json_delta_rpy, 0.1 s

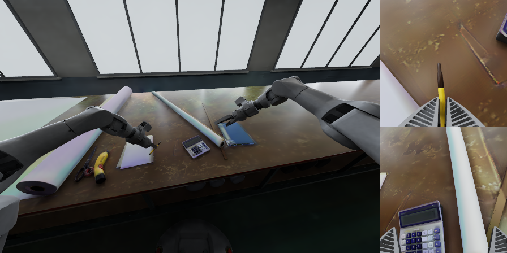R 685 -193 201, 31 60 -74, 46 -77 -44, 119. L 577 273 81, 43 -24 -87, -48 -88 0, 7. Base. Camera 52 27 639, 81 0 -59, 0 -100 0

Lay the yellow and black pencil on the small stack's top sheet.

{"left": {"position": {"x": 6.1, "y": 16.7, "z": -1.2}, "grip": 0.01}}
